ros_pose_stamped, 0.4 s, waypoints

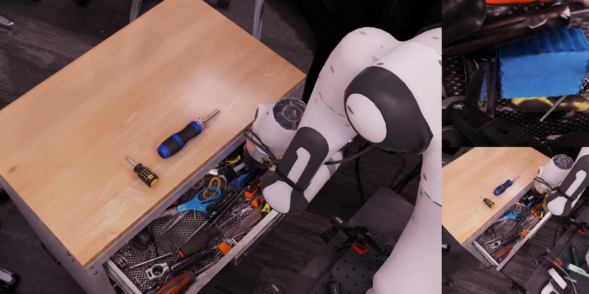R 459 -28 -66, 30 1 -95, 9 99 4, 83. Camera 23 464 1088, 38 -36 -85, -68 -73 0
pose: {position: {x: 0.4587, y: -0.0285, z: -0.0658}, orientation: {x: 0.049, y: 0.987, z: 0.012, w: 0.151}}
gripper: {position: 0.0833}

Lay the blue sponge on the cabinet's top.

pose: {position: {x: 0.4747, y: -0.0286, z: -0.0978}, orientation: {x: 0.055, y: 0.987, z: 0.015, w: 0.153}}
gripper: {position: 0.0838}
